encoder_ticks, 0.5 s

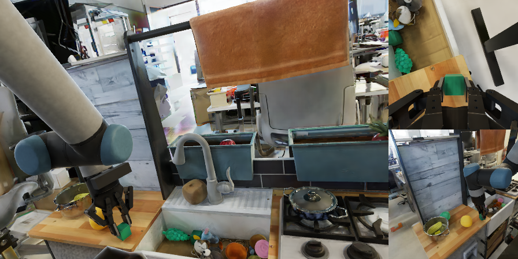R joints -174 -42 104 -145 -100 114, 560 152 41, -10 -19 -98, -95 30 3, 27. Camera 179 -294 428, 86 41 -30, 37 -91 -19
72,1572,3228,398,907,3350,27

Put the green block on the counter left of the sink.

72,1575,3226,397,907,3350,5
